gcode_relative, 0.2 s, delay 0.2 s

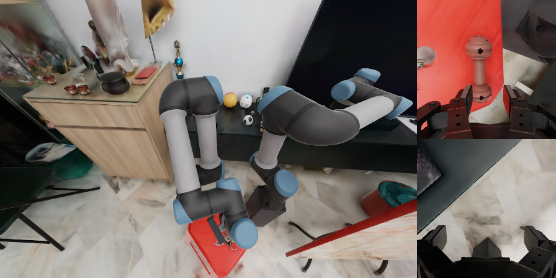R 333 -531 755, 2 -1 -100, -66 -75 -1, 85. L -129 59 552, 43 18 -88, 69 57 45, 35. Camera -328 115 1277, 68 4 -73, 8 -100 1

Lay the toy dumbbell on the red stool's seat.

T2 G91 G1 X0.0 Y0.0 Z0.0 A0.0 B0.0 C0.0 S35.5
